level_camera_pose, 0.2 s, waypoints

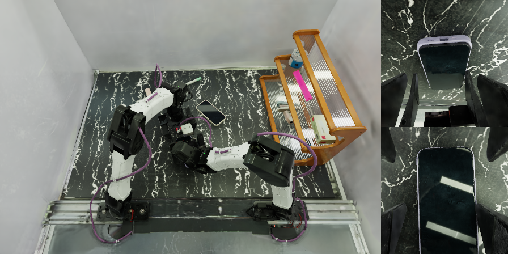R -41 931 437, -25 62 75, 94 -2 33, 91. L -65 899 497, 9 99 -8, 94 -6 34, 91. Camera 958, -2 86 51, 100 3 0
R490733359475562575594498533091 L484725374509599492594494534091

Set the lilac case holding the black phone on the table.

R489732360474563573594498535091 L484724375510599493594493534091
